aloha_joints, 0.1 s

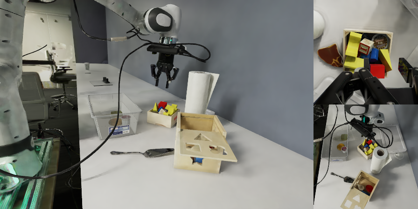R joints 6 12 -1 -99 0 105 -36, 592 52 196, -11 0 -99, -67 74 7, 51. Camera 217 -640 351, 43 85 -31, 90 -44 4
[0.111, 0.210, -0.022, -1.728, -0.005, 1.839, -0.636, 0.58]

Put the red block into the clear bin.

[0.152, 0.359, -0.012, -1.543, -0.029, 1.763, -0.526, 0.58]
